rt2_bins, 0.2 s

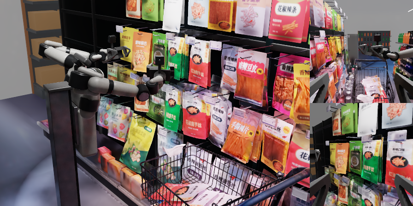R 365 -275 1338, 54 77 34, 82 -57 -1, 89. L 324 95 1345, 16 -94 29, -99 -17 -1, 89. Base. Camera -525 -1764 1768, 47 82 -34, 87 -50 0

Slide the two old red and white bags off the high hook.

0 128 128 128 128 128 128 2 128 128 128 128 128 128 3 136 126 132
